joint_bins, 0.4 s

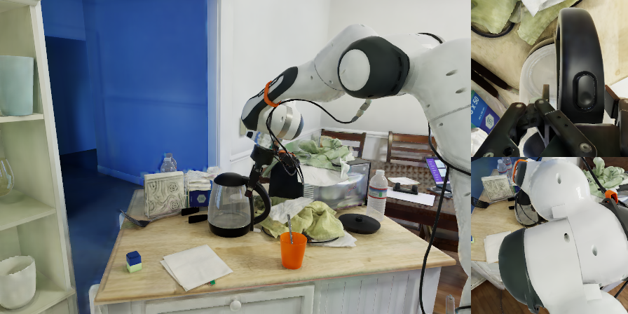R joints -18 28 -13 -96 30 130 -73, 639 -307 146, 26 16 -95, -44 90 3, 62. Camera 118 556 507, 54 -81 -23, -83 -56 2

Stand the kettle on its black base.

128 128 128 128 127 128 129 26
